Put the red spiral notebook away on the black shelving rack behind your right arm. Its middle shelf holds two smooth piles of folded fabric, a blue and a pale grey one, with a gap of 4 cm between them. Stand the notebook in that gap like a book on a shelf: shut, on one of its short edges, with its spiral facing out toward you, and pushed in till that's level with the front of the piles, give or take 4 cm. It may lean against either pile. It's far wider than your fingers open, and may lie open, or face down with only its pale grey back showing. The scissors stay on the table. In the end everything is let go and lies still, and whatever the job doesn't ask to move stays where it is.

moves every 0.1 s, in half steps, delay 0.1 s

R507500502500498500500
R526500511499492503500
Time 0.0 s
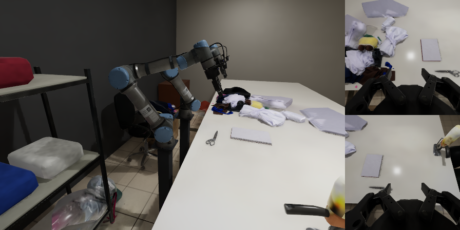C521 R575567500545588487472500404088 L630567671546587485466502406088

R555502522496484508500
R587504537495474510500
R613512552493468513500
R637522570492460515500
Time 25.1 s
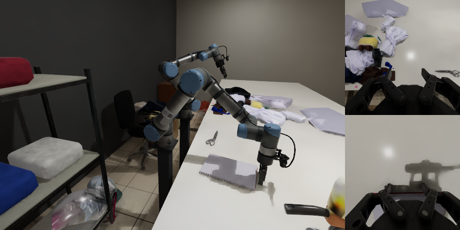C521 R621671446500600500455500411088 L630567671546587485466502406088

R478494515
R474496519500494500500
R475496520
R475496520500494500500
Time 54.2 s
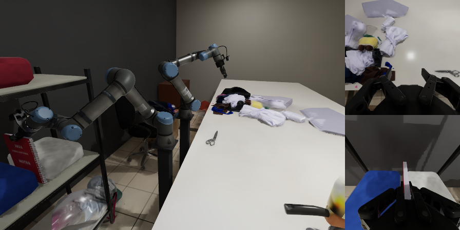C521 R290618463421555528530495595017 L630567671546587485466502406088

R503508501
R502508499
R502508499
R500508500
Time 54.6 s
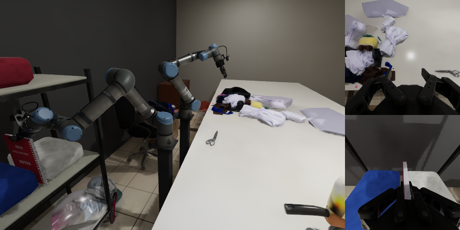C521 R290619463421555528530495595017 L630567671546587485466502406088

R500508500
R503508501
R503508501
R503508501
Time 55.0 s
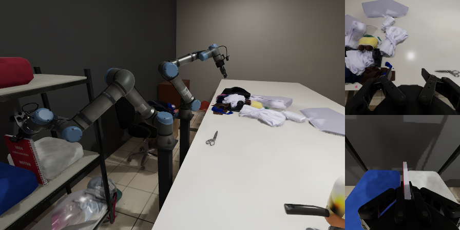C521 R290620463421555528530495595017 L630567671546587485466502406088

R500506500
R500508500
R502508499
R502510499
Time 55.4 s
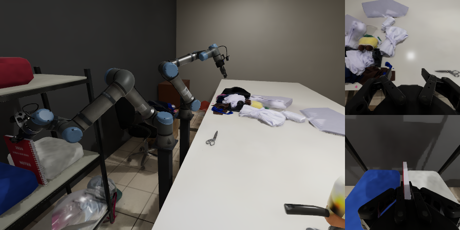C521 R290620463421555527530495595017 L630567671546587485466502406088

R500500500
hold
R502498499
hold
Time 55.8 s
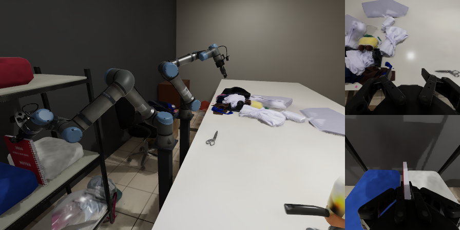C521 R289620463421555528530495595017 L630567671546587485466502406088

R502500499500500500514
R502500499500502500514
R502498499500502500536
R502500499500500500528
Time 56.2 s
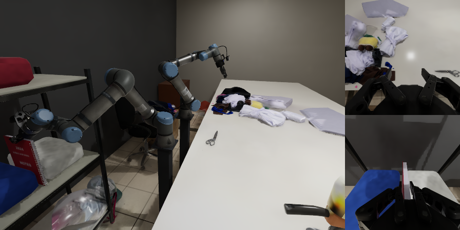C521 R290620463422555528531495595031 L630567671546587485466502406088

R499498498500498500522
R500500500500500500510
hold
hold
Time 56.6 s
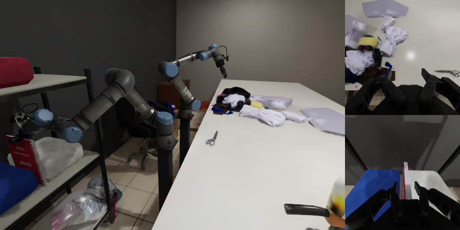C521 R290620463422556528530495595053 L630567671546587485466502406088

hold
hold
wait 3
R500494500500500500522
R500488500500500500522
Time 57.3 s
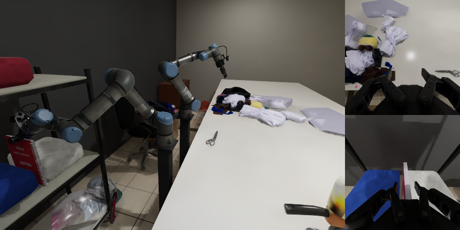C521 R290620463422555528531495595054 L630567671546587485466502406088

R506476498500500500534
R511470496500500500521
R511478496500500500513
R506492498
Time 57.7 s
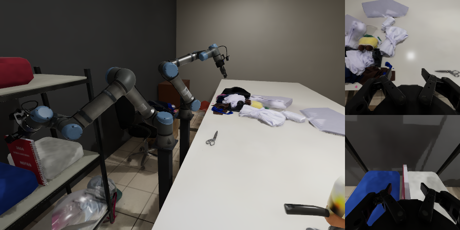C521 R291615462422555528531495595088 L630567671546587485466502406088

hold
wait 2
R514502491
R552498467499500498500
R606494437497500497500
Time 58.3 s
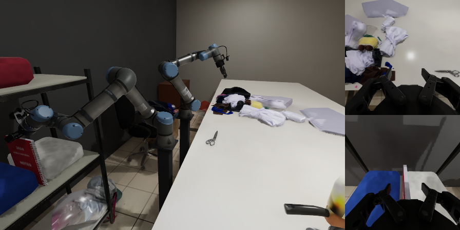C521 R293615461422556528531495595088 L630567671546587485466502406088

R657488419496500495500
R688488419
R701486432
R694486451503500501500
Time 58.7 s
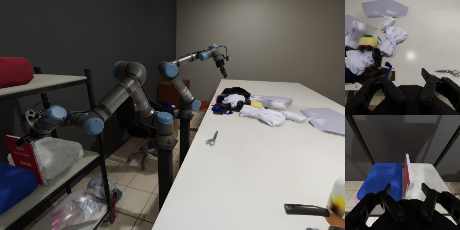C521 R326613446423558527531496595088 L630567671546587485466502406088

R673486470503500503500
R636490486502500506500
R587494496
R536498501
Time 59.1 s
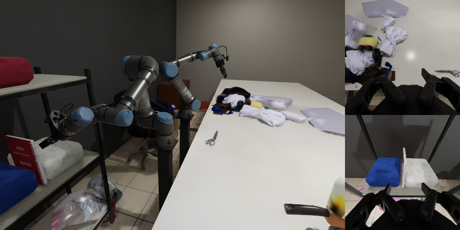C521 R351611442422556528531495595088 L630567671546587485466502406088

R509500501
hold
hold
hold
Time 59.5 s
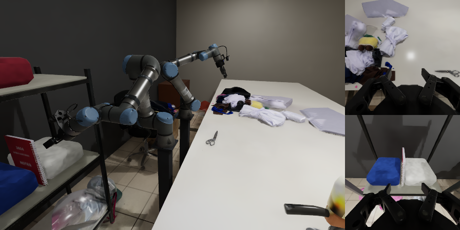C521 R354611442422556528531495595088 L630567671546587485466502406088

hold
hold
hold
hold
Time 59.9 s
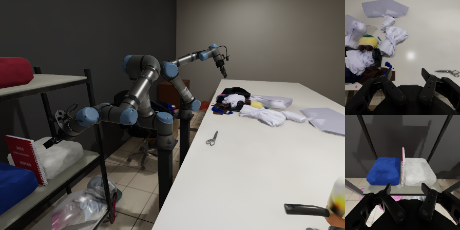C521 R354611442422556528531495595088 L630567671546587485466502406088

hold
hold
hold
hold
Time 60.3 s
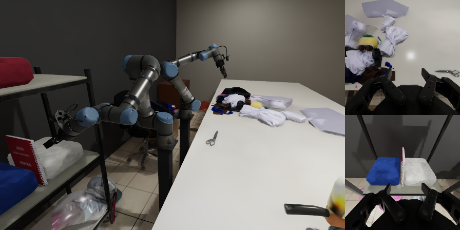C521 R354611442422556528531495595088 L630567671546587485466502406088

hold
hold
